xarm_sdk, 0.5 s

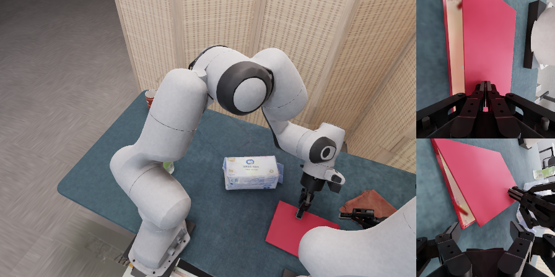R 274 -312 67, -5 81 -59, 24 58 78, 71. L 249 -162 63, -63 -3 -78, -78 -1 63, 1. Camera -196 -14 892, 57 28 -77, 44 -90 0
right.set_servo_cartesian([273.6, -312.1, 66.8, 126.9, -13.0, 174.0])
right.set_gripper_position(709)
left.set_servo_cartesian([249.2, -162.3, 62.8, 141.2, -1.1, -88.4])
left.set_gripper_position(14)

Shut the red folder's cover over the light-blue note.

right.set_servo_cartesian([293.9, -311.5, 100.3, 126.8, -12.3, 180.3])
right.set_gripper_position(502)
left.set_servo_cartesian([259.8, -164.2, 36.4, 141.8, -0.2, -89.8])
left.set_gripper_position(6)
